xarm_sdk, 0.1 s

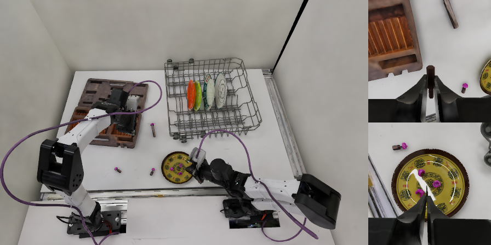R 165 -75 73, 54 75 -37, 81 -58 0, 2. L 341 150 112, 31 -27 -91, -31 -93 17, 11. Camera -166 -9 984, 52 -7 -85, -10 -99 2
right.set_servo_cartesian([165.0, -75.1, 72.9, 180.0, -68.1, 54.5])
right.set_gripper_position(23)
left.set_servo_cartesian([340.7, 149.6, 112.4, 169.4, -21.7, -14.6])
left.set_gripper_position(110)

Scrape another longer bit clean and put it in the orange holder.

right.set_servo_cartesian([165.5, -81.1, 64.2, 179.8, -66.1, 53.6])
right.set_gripper_position(0)
left.set_servo_cartesian([393.1, 224.8, 111.2, 177.8, -23.2, -15.3])
left.set_gripper_position(0)
